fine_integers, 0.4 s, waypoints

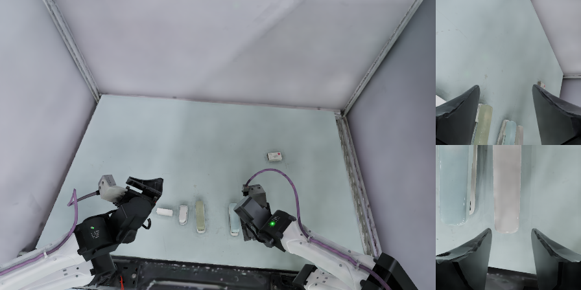R 165 -152 60, 44 6 -89, 25 -97 5, 46. L 231 174 188, 92 5 -39, 36 -52 78, 59. Camera -84 -28 938, 54 2 -84, 7 -100 2
16548,-15226,6002,-30255,-4052,-7224,4557,23090,17402,18819,19536,11447,13345,5915

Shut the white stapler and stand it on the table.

17353,-19040,11320,-30996,-1900,-7028,6028,23125,17340,18611,19630,11442,13367,6002
